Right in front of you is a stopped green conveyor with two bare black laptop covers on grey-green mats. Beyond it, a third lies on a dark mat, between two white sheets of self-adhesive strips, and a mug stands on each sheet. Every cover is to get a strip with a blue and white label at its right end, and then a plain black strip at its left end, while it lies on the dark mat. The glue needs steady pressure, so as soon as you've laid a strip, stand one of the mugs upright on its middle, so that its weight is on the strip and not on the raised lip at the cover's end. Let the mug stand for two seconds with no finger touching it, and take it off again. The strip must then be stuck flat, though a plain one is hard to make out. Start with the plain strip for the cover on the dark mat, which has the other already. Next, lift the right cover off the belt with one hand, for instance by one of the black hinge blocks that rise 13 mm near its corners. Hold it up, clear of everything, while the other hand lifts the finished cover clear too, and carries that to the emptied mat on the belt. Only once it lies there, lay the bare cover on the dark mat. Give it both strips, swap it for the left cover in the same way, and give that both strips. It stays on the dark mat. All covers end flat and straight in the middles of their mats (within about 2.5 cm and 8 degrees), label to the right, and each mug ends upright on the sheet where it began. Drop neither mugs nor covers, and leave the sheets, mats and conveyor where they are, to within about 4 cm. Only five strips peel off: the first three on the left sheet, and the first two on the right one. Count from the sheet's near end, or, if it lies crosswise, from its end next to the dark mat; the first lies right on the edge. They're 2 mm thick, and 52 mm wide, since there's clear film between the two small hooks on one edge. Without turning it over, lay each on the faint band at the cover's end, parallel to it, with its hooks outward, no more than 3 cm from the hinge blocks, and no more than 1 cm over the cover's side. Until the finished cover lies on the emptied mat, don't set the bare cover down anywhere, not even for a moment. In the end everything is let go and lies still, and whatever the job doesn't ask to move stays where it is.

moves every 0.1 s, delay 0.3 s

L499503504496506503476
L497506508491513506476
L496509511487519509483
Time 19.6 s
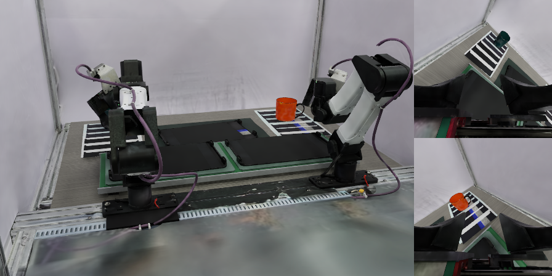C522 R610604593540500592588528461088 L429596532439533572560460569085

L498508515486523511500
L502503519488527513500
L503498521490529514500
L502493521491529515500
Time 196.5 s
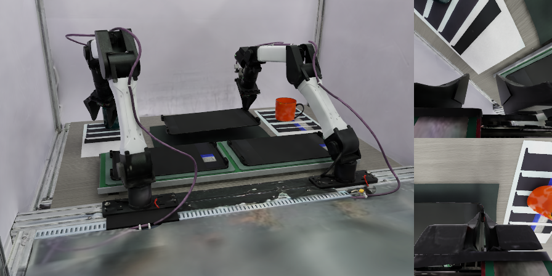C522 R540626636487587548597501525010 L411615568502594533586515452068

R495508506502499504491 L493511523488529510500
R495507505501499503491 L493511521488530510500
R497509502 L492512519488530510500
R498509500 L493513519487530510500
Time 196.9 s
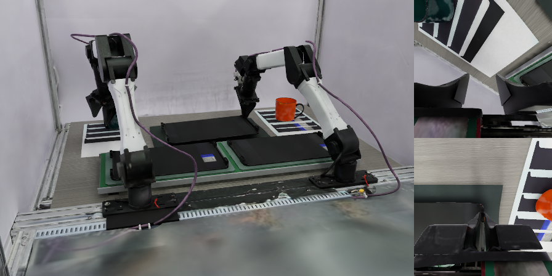C522 R539632638486586550597502525010 L406617579501596526568519429068

R499512500 L493515518487530510500
R499516499 L494518517486530510500
R500519498 L494522514487525508500
R500520498 L494524513488521507500
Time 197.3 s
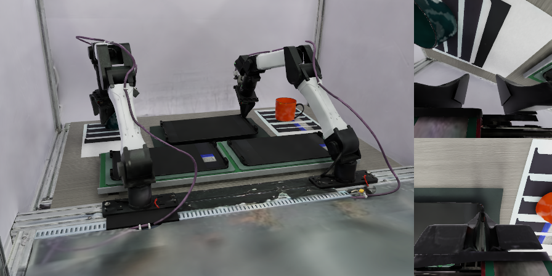C522 R538632639484585551597503525010 L403620588498598521549519415068

R500517499 L498523504490514504500
R500513499 L502520496490510501500
R500509500 L506515489490506500500
R500508499 L506512492492505500500
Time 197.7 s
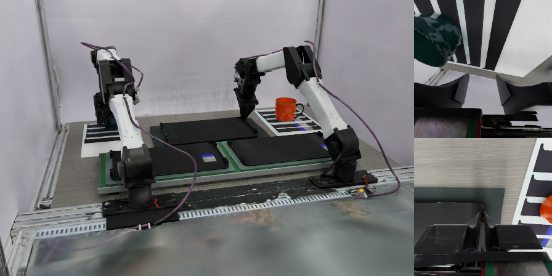C522 R539635638484585550597503525010 L399626595494598516531517406068

R500508499 L505516492492504499500
R500508498 L506519493492504499500
R501508498 L506521493492503499500
R501506498 L506521492492503499500
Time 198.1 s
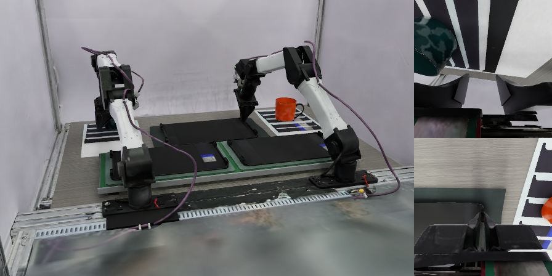C522 R538636639484585550597504526010 L399630594496599511528512405068

R501504499 L506519493493503499500
R501504499 L506517492493503499500
R501503499 L506519493493503499500
R501503499 L505519494493503499500
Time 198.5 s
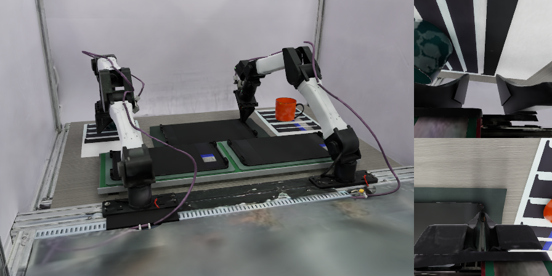C522 R538637638483585550597504526010 L399633594497600509528510404068

R501503499 L505521494493503499500
R501503499 L505521494493503499500
R501503499 L505515494494503499500
R501503499 L505510494495503500500
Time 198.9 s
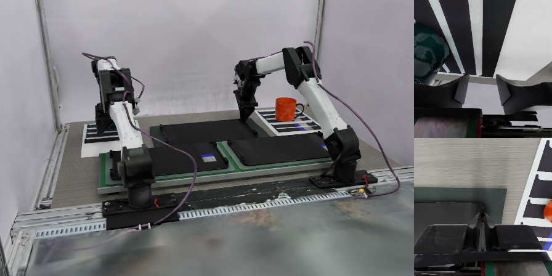C522 R538637638483585550597504526010 L400636593498600506528507404068

R501502499 L505509495495503500500
R501502499 L505509495495503500500
L505507495496503500500
L504506496496503500500
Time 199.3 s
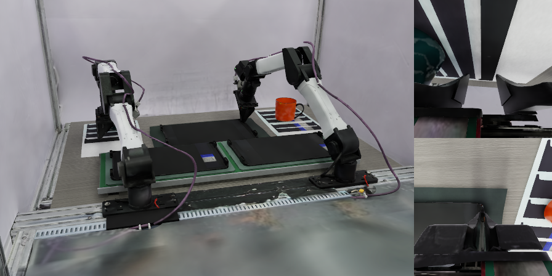C522 R538637638483585549597504526010 L400638592498600505528505404068

L504505496496503500500
L503501498
L502500498
L501500497
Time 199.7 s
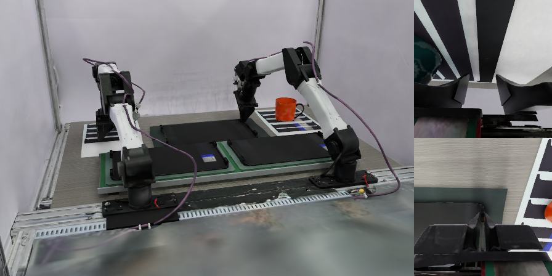C522 R538637638483585549597504526010 L400640592499600503527503404068

L500500497
L500500498
hold
R501500499500500500516
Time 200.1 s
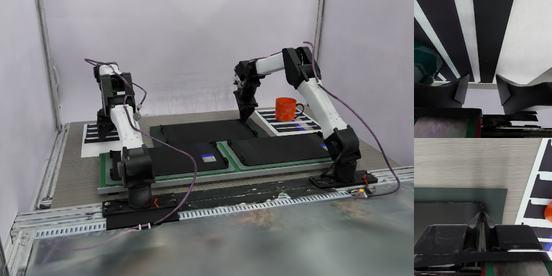C522 R538637638483585549597504526010 L401640592499600502525502403068

R501500499500500500516
R501500499500500500514
R500496502
R499496502 L499497500
R499496502 L499497501
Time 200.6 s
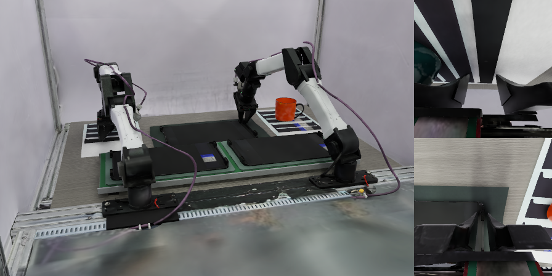C522 R538639638483586548596504526024 L401641592499600501525501403068

R499496502 L499496501
R499484502 L499496501
R499471503 L499496501
R498452504 L499496501
R497436506 L499496501
R506441499500493497540 L499497501
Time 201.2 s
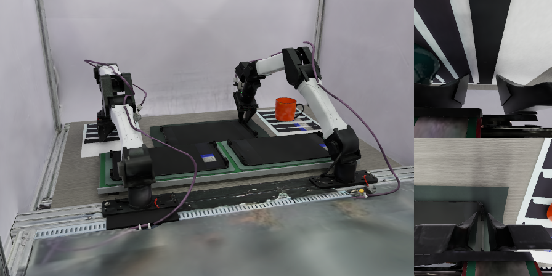C522 R538636638483586548596504526024 L401641591499600500525501403068

R517458487496485492540 L499497502
R533484474492479487531 L499497502
R543495470491475485505 L499497502
R548493472493473486500
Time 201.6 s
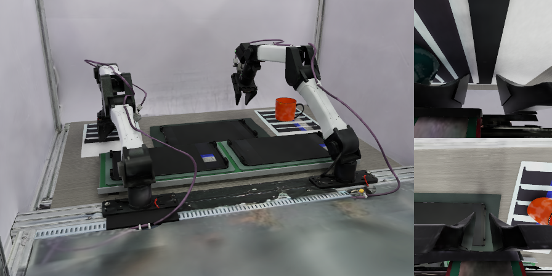C522 R538617641480583551595504532064 L401640591499600501525501403068

R547481475497472489500
R542470480502470492500
R539469480503469492500
R537473481502468492500
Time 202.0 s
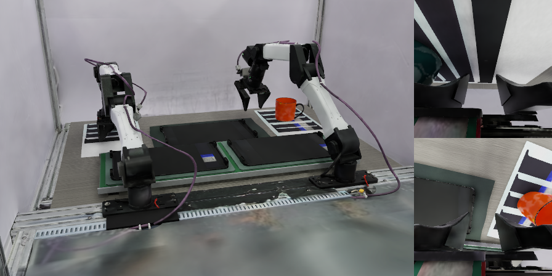C522 R551623634484591537588496548067 L401640592499600501525502403068

R537478482502468492500
R538484481500469491500
R539487479499469491500
R539485481499469491500
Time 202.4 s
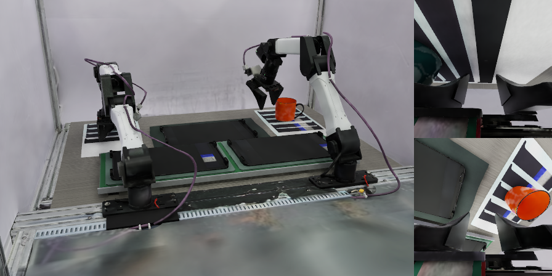C522 R564619630482593533572490568067 L401640592499600501525502403068

R538485481499468492500
R537486483499468492500
R537488484499468492500
R536490485499469491500
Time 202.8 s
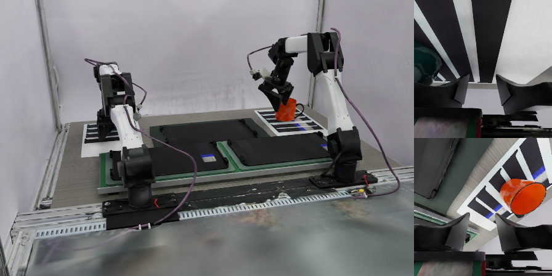C522 R576620626484595526552486584067 L401640592499600501525502403068

R536491485498469491500
R536492486498468491500
R537493487498468491500
R536498493498469491500
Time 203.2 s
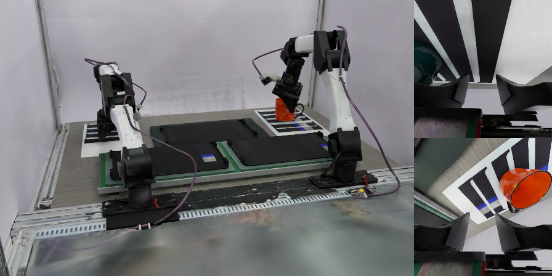C522 R589621623486597520528485595067 L401640592499600501525502403068

R535503498498469490500
R524508508498473491500
R514517514497478492500
R505520511495485494500
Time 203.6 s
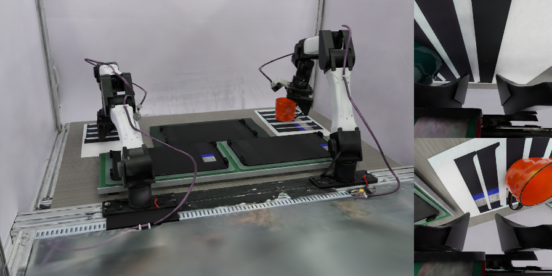C522 R600622623489598516502484599067 L401640592499600501525502403068

R501518506495490496500
R500510501496493498500
R500504500497495499500
R499507499497496499500
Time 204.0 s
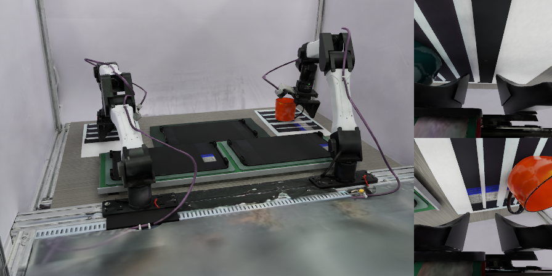C522 R603629626492599511485488598067 L401640592499600501525502403068

R499511498495497499500
R499514497494497499500
R500515496494497499500
R499512496495497499500
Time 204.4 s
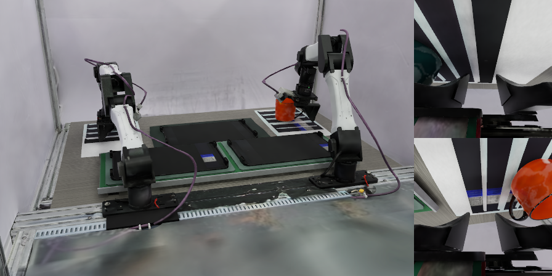C522 R603631626493599509484490598067 L401640592499600501525502403068

R499506497496498499500
R499505497497498500500
R499506497496498500500
R499508497496498500500
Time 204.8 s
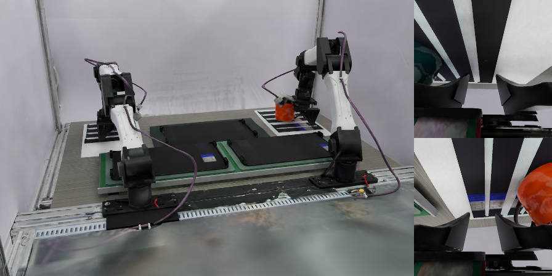C522 R603636626493600505483494598067 L401640592499600501525502403068

R499510496495498500500
R499508497496498500500
R499504497497498500500
R499500498498498500500
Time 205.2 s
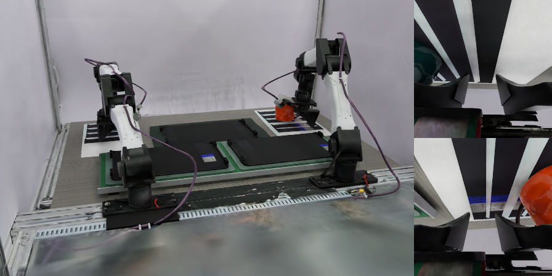C522 R603638625493600503483496599067 L401640592499600501525502403068

R499499498
R499499499
R499499499
R499499498
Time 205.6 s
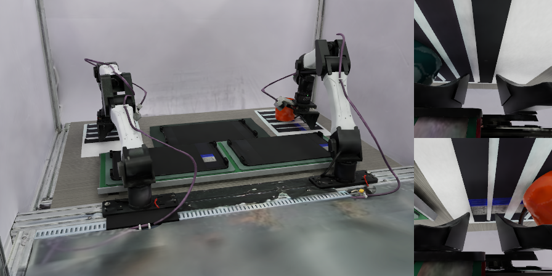C522 R603639625493600502483497599067 L401640592499600501525502403068

R499499498
R499499497
R500499497
R499500497
R499500497
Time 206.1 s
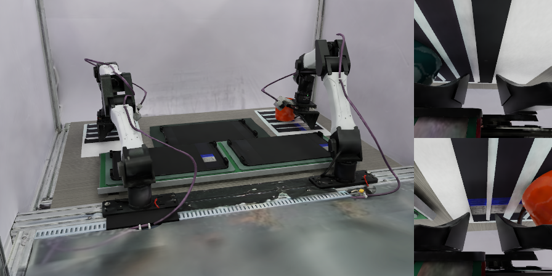C522 R603639625493600502482497598067 L401640592499600501525502403068

hold
hold
hold
hold
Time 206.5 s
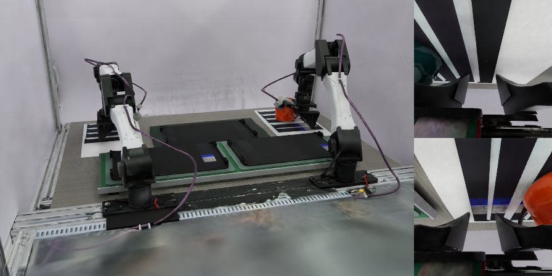C522 R603639625493600500482499598067 L401640592499600501525502403068

R500503500499499500500
R500506499
R500507499
R500508498498499500500
R500510498498498500500
R500510498
R499507498
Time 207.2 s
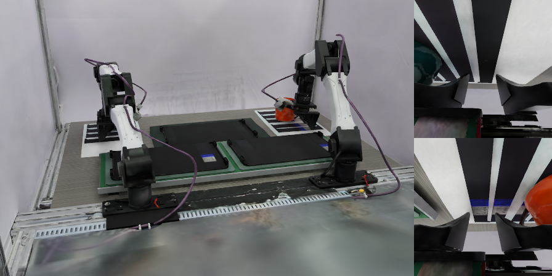C522 R603640624493600499481500598067 L401640592499600501525502403068

R499504499
R500503499
R500503499
R500503499
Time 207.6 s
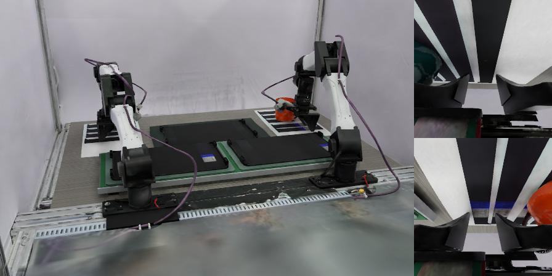C522 R603641624493600498480501598067 L401640592499600501525502403068

R500503499
R500503499
R500503499
R500503499499500500474
R500503499499500500474
R500503498499500500482
R500503497499500500491
R499503497499500500491
R500503497499500500491
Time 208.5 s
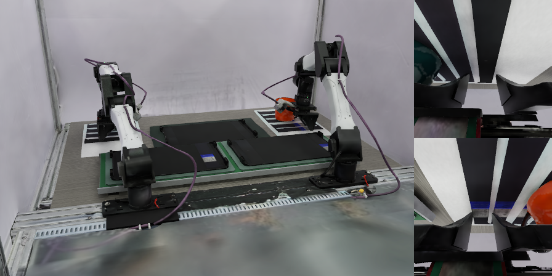C522 R603642625493600498479500598051 L401640592499600501525502403068

R499487497
R499471497
R498450497499501500490
R497430497
R490430495500510501490
R482439489500517501490
R470462480497525502490
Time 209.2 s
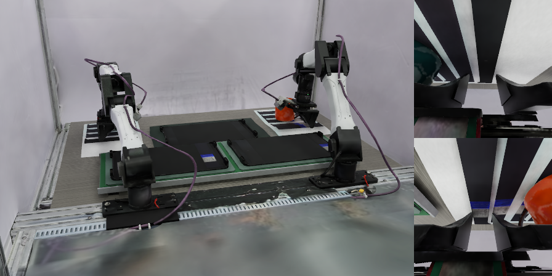C522 R603630626493600500480499598051 L401640592499600501525502403068

R461475478497529503490
R456482480499531503490
R455484484501533503490
R456486486503534503490
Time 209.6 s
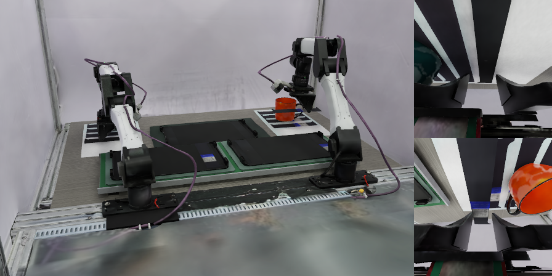C522 R595622623493600499496501600051 L401640592499600501525502403068

R456487488504535503490
R456487490506535504490
R455484493508535504490
R455483494509535504490
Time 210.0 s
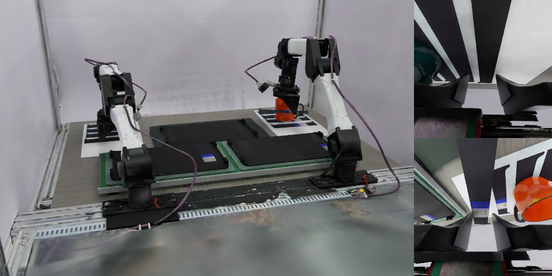C522 R581623617494600497522505597051 L401640592499600501525502403068

R454480496510536504490
R454480497510536504490
R455480498510536503490
R456481498510536503490
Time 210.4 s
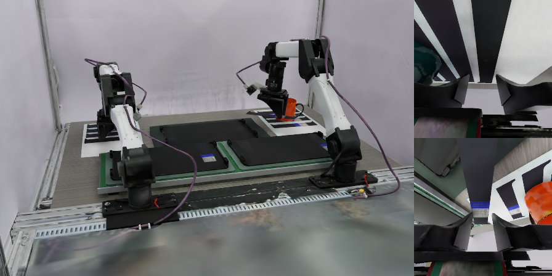C522 R569625613493600498545505589051 L401640592499600501525502403068

R456482500510535503490
R455483502510535503490
R454484505511535503490
R467488508509528502490
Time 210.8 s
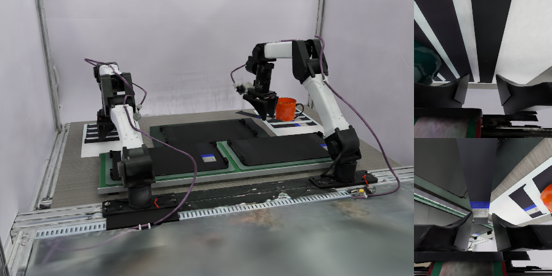C522 R556625607494600501568504573051 L401640592499600501525502403068

R471492506507526502490
R475493506507524501490
R476491507507523501490
R481489508508519501490
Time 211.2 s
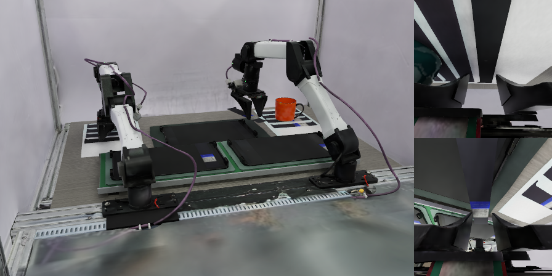C522 R542624604493600507584502554051 L401640592499600501525502403068

R482489506507516501490
R486490505506514501490
R488490507506513501490
R489490507506512500490
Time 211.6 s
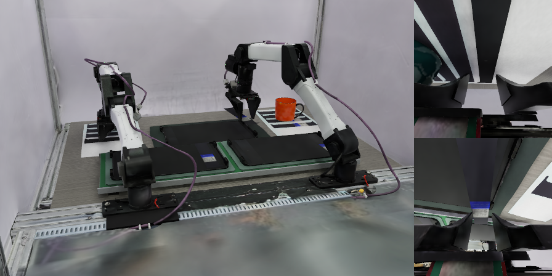C522 R536625604494599510591501541051 L401640592499600501525502403068

R490490506505511500490
R490489506506511500490
R491489505505510500490
R493489506505509500490
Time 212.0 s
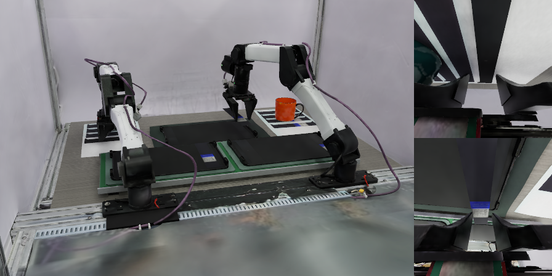C522 R533625604495599511594501534051 L401640592499600501525502403068

R495489508505507500490
R498490507505506500490
R500489507505505500490
R500489507506504500490
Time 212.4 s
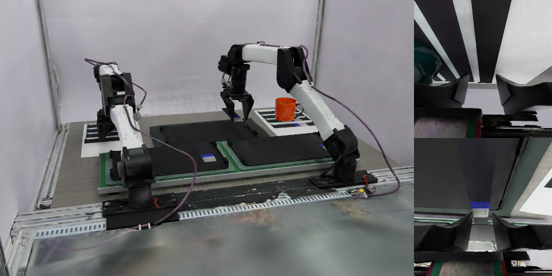C522 R531625603495599511596502529051 L401640592499600501525502403068

R500489507506504500490
R500489507506503500490
R500489507505503500490
R500489505504502501490
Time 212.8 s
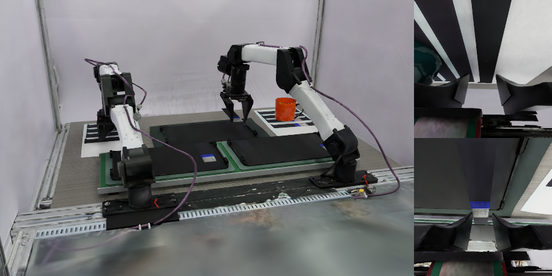C522 R531625603496599511596501527051 L401640592499600501525502403068

R499489505504501501490
R498491504503500502490
R498491503502500502490
R498492502
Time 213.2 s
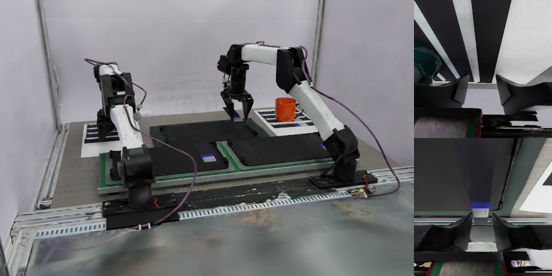C522 R531625604498599514597499525051 L401640592499600501525502403068

R499493501
R500497499
R501499498
R501499498
